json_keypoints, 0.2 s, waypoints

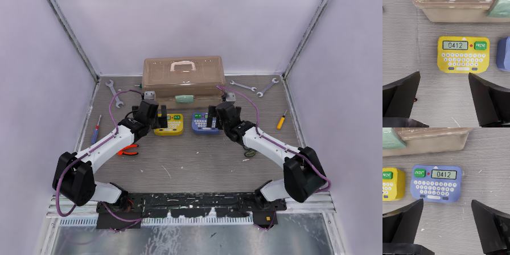R 348 -135 138, 80 10 -59, 3 -99 -13, 90. L 344 171 146, 75 0 -66, 2 -100 2, 90. Camera -171 -9 972, 50 1 -87, -1 -100 -1
{"right": {"points": [252.5, -147.5, 208.9, 346.6, -80.5, 145.0, 349.9, -189.6, 130.4]}, "left": {"points": [253.1, 170.5, 224.9, 344.8, 115.8, 147.2, 342.6, 225.9, 145.1]}}

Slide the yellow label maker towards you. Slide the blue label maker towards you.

{"right": {"points": [296.3, -106.5, 199.4, 396.4, -40.8, 143.9, 400.7, -150.2, 131.5]}, "left": {"points": [293.4, 141.5, 201.7, 389.7, 75.6, 139.9, 397.0, 185.3, 132.4]}}
